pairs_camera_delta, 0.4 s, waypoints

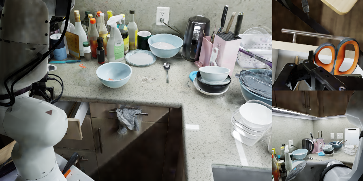R -446 83 1142, 0 97 23, -100 1 -5, 72. Camera 766, 0 -80 -60

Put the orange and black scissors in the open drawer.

position x=-3 y=+23 z=+81 rotation rx=+10.2 ry=+1.6 rz=+0.5 grip=-40
